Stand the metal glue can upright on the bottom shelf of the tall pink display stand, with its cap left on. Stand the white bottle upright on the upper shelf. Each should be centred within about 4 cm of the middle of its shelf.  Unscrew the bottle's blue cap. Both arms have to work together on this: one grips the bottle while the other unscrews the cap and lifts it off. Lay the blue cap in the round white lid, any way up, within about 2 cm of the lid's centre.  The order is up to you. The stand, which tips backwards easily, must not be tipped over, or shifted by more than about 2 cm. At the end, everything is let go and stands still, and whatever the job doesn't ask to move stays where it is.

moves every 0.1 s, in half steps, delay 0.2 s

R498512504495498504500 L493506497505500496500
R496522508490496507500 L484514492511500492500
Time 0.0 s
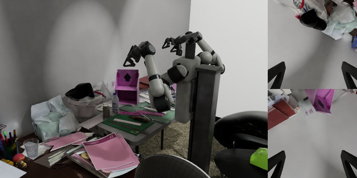C520 R559596738435562544425460447089e653628718 L487593637435560547474541413090e535627555

R492544516481496514500 L469528488523500484500
R487564519473492517500 L457536482530498481500
R486574522470492519500 L452540478534496478500
R489572523468492521500 L451538476534496478500
R486572518470492519500 L451540476534498478500
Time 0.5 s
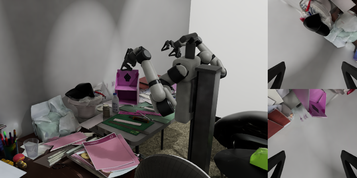C520 R557607743425559530435441453089e656635711 L481600636444558559479560422090e541633555

R486570518470494519500 L451542476534498478500
R482568513468494518500 L453544479532498477500e515538514
R481568511467496516500e490538480 L454544484532496477500e509538516
R480564510467498516500e486540483 L455540488534496478500
R477558506467500516500 L453540489532494477500
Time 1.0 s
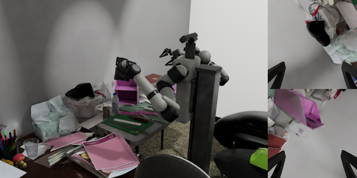C520 R553625747415551510448419472089e657643704 L470612633456550574495581442090e546641556

R471554501468500513500 L454552494530494473500
R470560502465502510500 L456556497529494475500e502528516
R468560501464504508500e487526492 L458562500527492473500e500532517
R466560497463504507500e483528493 L456554504527492473500
R467552499464506508500 L460554509526492474500
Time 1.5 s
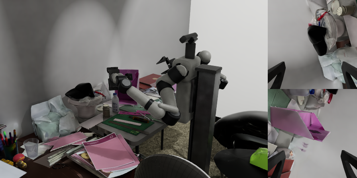C520 R546640748409542496458409499089e655649701 L461626634464539585517592465090e547646558

R469548498467506506500 L461560514523492471500
R480532500478504504500 L474538509514494482500
R483532500480504502500 L474538509514494482500e493520517
R477538499472506503500e483522493 L472548515518494477500e490522520
R482534498477504502500e480524490 L474546511515494479500
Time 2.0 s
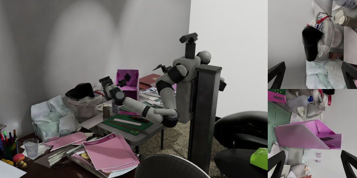C520 R539651747407535490464410525089e653654700 L454637638467531589536592482090e546650560

R484528502477506502500 L474542509513492481500
R478534501471508501500 L474546521518492477500
R484530494477506502500 L481544518512494479500
R486524498477508502500 L483542517510494480500
R482532496470508502500 L481544526514494475500
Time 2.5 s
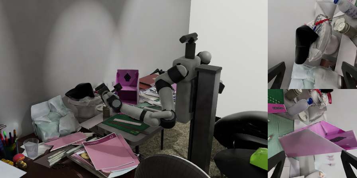C520 R534660745406532487466418546089e650657698 L450651643470526592556583495090e544652563

R487524492476504500500e486516488 L488542521511496477500
R490522497477506499500e487518482 L488536521512494479500
R485524493470508499500 L486540532516492474500
R486520488476506500500 L493540525511494477500
R489518488477506499500 L495534523509494479500
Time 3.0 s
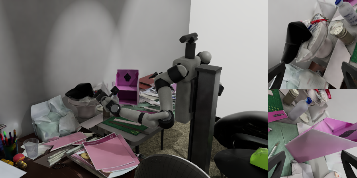C520 R531666744405529487470429564089e648660696 L448659649471523593569573503090e542654565

R487524485472508498500 L496538535513492473500
R488514484477504499500 L501536532511496477500
R489510485477506499500 L498534528510494476500
R488516484472508498500 L498536538511492470500
R490512483477506499500 L504532536508496477500
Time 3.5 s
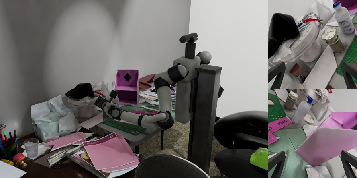C520 R529672742405528487473446580089e647662693 L448670656472522593582556512090e541656568

R492512486477506499500 L506530533509496479500
R487514482470508499500 L506534543510494473500
R488512484476506500500 L509534540507496475500
R489512485477506499500 L507532537507494475500
R487514485474508499500 L505532541509494474500
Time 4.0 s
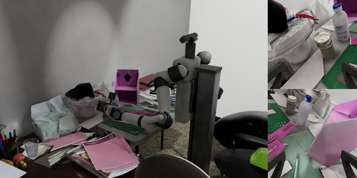C520 R526677739405527488479468592089e645664690 L452681667474523594593533517090e539660573

R488512484477506499500 L510532542510496476500
R492506489481504501500 L504528529506496478500
R490506490483504500500e499498506 L501522529506496481500
R490506490483504500500e501498509 L504518529506496484500
R493508490487502499500 L505518524505496487500
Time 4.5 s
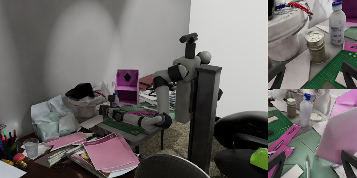C520 R525681736404526489485487598089e644665688 L454688675475523594596515522090e539662578

R494506492490502500500 L501514519503498488500
R495504494493502500500 L501510514503498490500
R495502496494502499500 L499506513503498493500
R495502496493500500500e504494512 L499510513503498493500
R494500495494500502500e505494514 L501512514504498492500
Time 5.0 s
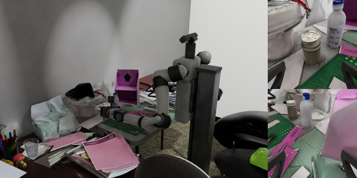C520 R524684735404527489487495599089e644665688 L455691678475523594597506524090e538664581

R494502495496500501500 L501510512503498490500
R496506495494500499500 L502508513503500493500
R498504497 L500504510
L497500507
L498500504
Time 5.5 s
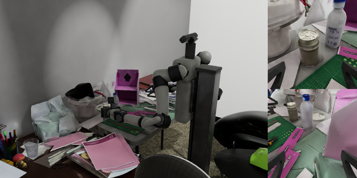C520 R523683734404526488488499599089e644665689 L455694680476523594597501525090e538665582

L498500504
L501502504
L501500504
hold
hold
hold
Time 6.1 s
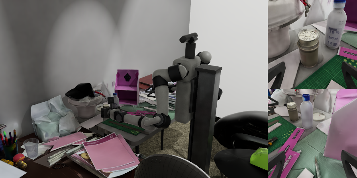C520 R523683734404526488488500599089e644665689 L455694681476523594597501525090e538665584

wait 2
L493510510
L486520522
L476530539
L472528550
L475520545
L480506541
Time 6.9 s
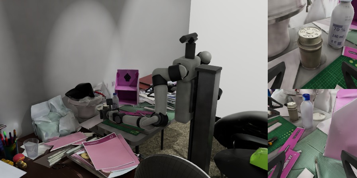C520 R523684734404526488488500599089e644665689 L451701687475524594597500525090e534666589

L484504536
L490504534
L491502526
L492502520
L496500515
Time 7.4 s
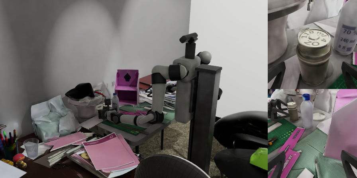C520 R523684734404526488488500599089e644665689 L448703695475523594597500525090e530666598

L497500512
L497500512
L495502513
L496500515
L497500512
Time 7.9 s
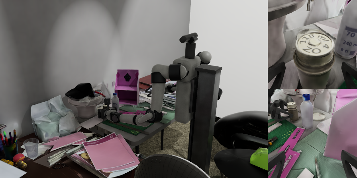C520 R523684734404526488488500599089e644665689 L447704699476523594597500525090e529666602

L497500507500500500460
L498500501500500500460
L499500498498500501460
L499500498498498501460
L499500498498500501460
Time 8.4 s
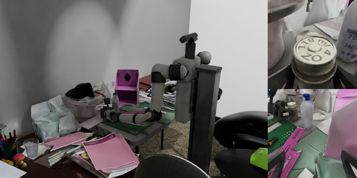C520 R523684734404526488488500599089e644665689 L447704700476523594597500525053e528666604

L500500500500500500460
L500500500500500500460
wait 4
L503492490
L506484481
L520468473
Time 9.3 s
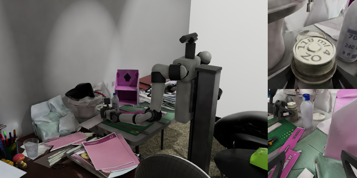C520 R523684734404526488488500599089e644665689 L447704700476523594597500525053e529666602

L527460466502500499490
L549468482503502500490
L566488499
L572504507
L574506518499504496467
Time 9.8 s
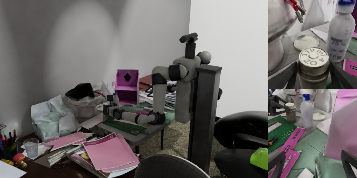C520 R523684734404526488488500599089e644665689 L456695696476522595597502524033e534667594

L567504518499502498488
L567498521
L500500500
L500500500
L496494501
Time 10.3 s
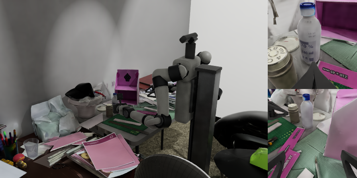C520 R523684734404526488488500599089e644665689 L471696701479522595598500522000e541669590

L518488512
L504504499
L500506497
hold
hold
